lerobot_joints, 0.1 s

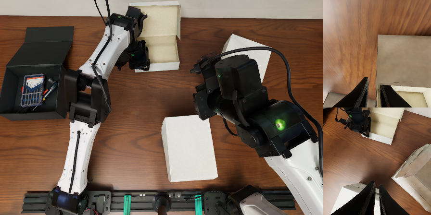R joints 27 70 74 -54 0 3, 290 -100 284, 56 29 -78, 45 -89 0, 3. L joints -16 151 139 -72 20 -112, 491 53 44, 0 -34 -94, 100 7 -3, 14. Camera 66 13 790, 33 -3 -94, 1 -100 3
{"right_j1.pos": 27.5, "right_j2.pos": 69.5, "right_j3.pos": 73.8, "right_j4.pos": -54.4, "right_j5.pos": 0.0, "right_j6.pos": 2.7, "right_grip.pos": 4, "left_j1.pos": -16.1, "left_j2.pos": 151.0, "left_j3.pos": 138.6, "left_j4.pos": -72.4, "left_j5.pos": 19.7, "left_j6.pos": -112.1, "left_grip.pos": 15}

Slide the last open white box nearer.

{"right_j1.pos": 27.5, "right_j2.pos": 69.5, "right_j3.pos": 73.8, "right_j4.pos": -54.4, "right_j5.pos": 0.0, "right_j6.pos": 2.7, "right_grip.pos": 4, "left_j1.pos": -16.0, "left_j2.pos": 150.4, "left_j3.pos": 138.2, "left_j4.pos": -72.0, "left_j5.pos": 19.9, "left_j6.pos": -112.1, "left_grip.pos": 14}
